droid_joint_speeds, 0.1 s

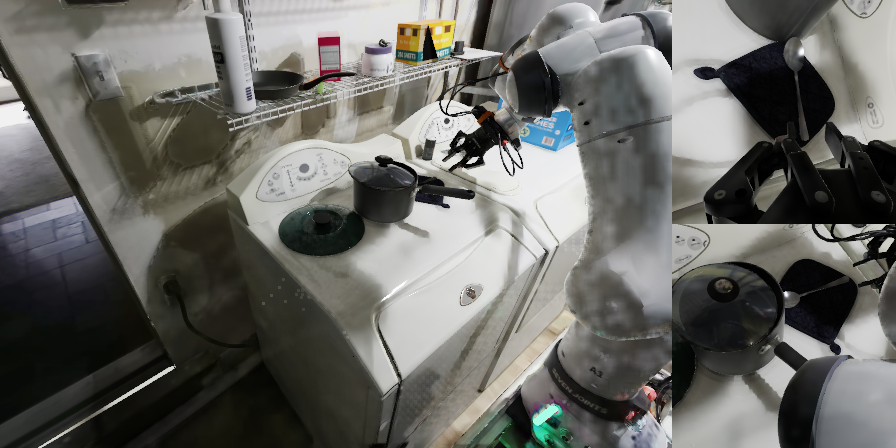R joints -18 39 -35 -91 68 101 13, 589 -363 85, 47 51 -72, 87 -14 47, 37. Camera 2 512 570, 66 -47 -59, -59 -81 -1

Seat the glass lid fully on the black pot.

[0.60, -0.44, -0.21, -0.05, -0.78, 0.16, 0.65, 0.42]
